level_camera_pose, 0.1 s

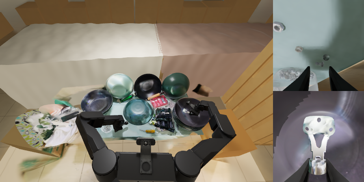R 503 1029 585, -24 96 11, 56 5 82, 25. L -213 1149 474, -38 91 -17, 42 0 -91, 31. Camera 1171, -1 77 64, 100 1 0
R626757396476596511556505582025 L447787369462591483542500409031

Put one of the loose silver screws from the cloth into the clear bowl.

R625762396476596510556506583000 L447789368462591482542500409032
